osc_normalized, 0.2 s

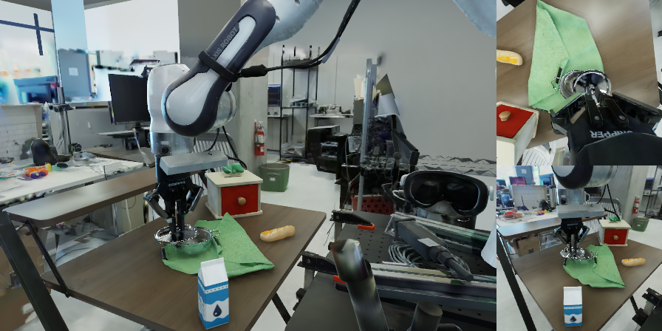R 645 171 71, 0 -1 -100, 35 94 -1, 17. Camera 165 683 356, 49 -85 -21, -87 -50 0

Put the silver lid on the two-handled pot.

[0.006, -0.083, -0.028, 0.000, 0.000, 0.000, 1.00]
